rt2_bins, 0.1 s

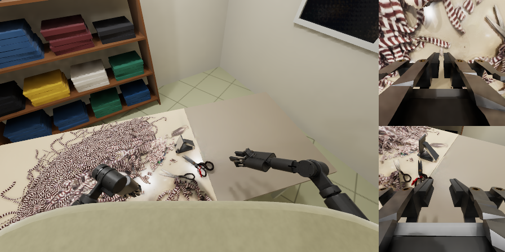R 544 -224 176, 53 49 -70, 67 -74 -1, 31. L 385 289 79, 10 -6 -99, 33 -94 9, 8. Base. Camera 120 0 943, 64 2 -77, 0 -100 -2

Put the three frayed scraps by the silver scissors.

0 128 128 128 128 128 128 151 133 124 132 126 126 128 240 128 128 128
